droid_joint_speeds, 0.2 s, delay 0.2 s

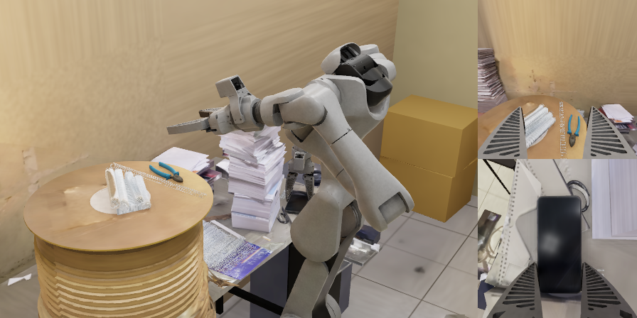R joints -10 -53 -144 -49 16 36 31, 382 -452 17, -7 16 -98, 92 39 0, 82. L joints 139 8 -138 -167 -140 63 2, 272 337 638, 95 1 -33, 2 -100 2, 119. Camera -740 1489 1255, 53 -73 -43, -81 -59 0

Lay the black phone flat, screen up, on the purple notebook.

[0.15, -0.08, -0.05, -0.18, -0.04, -0.06, 0.03, 0.38, 0.00, 0.00, 0.00, 0.00, 0.00, 0.00, 0.00, 0.01]
